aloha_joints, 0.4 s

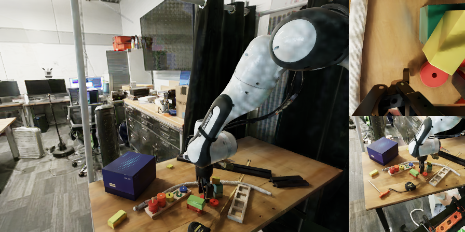R joints -2 29 -5 -126 7 155 -73, 543 -74 13, -1 0 -100, -86 50 1, 55. Camera 136 456 551, 71 -65 -26, -68 -73 -3
[-0.039, 0.503, -0.088, -2.205, 0.130, 2.700, -1.279, 0.66]

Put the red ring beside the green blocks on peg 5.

[-0.030, 0.493, -0.090, -2.226, 0.128, 2.717, -1.253, 0.66]
